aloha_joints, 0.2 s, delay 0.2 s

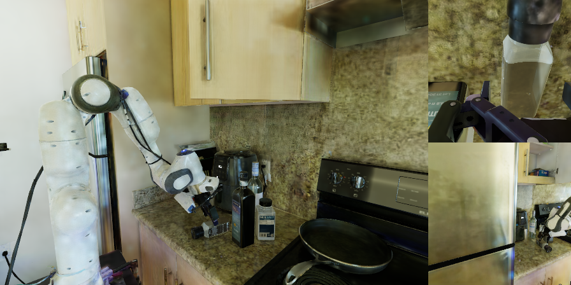R joints 0 -1 -4 -155 -2 175 6, 497 -31 69, 34 -2 -94, 16 99 3, 82. Camera -38 -734 546, 61 78 -14, 78 -62 -1
[0.003, -0.024, -0.075, -2.701, -0.032, 3.048, 0.100, 0.94]

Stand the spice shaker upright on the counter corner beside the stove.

[0.009, 0.043, -0.064, -2.678, 0.027, 3.091, 0.042, 0.93]
